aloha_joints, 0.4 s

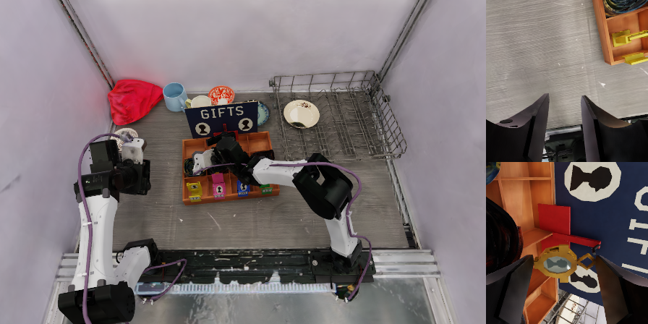R joints 51 117 73 15 16 -69, 404 77 120, 74 49 -47, 50 6 86, 68. L joints 9 53 55 -59 11 17, 208 318 194, 57 -9 -82, -17 -99 0, 33. Camera -167 -5 978, 50 1 -87, -1 -100 -2
[0.159, 0.920, 0.966, -1.028, 0.193, 0.294, 0.39, 0.884, 2.040, 1.273, 0.260, 0.281, -1.203, 0.81]

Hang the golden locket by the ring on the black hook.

[0.159, 0.920, 0.966, -1.028, 0.193, 0.294, 0.38, 0.885, 2.026, 1.270, 0.255, 0.284, -1.203, 0.32]
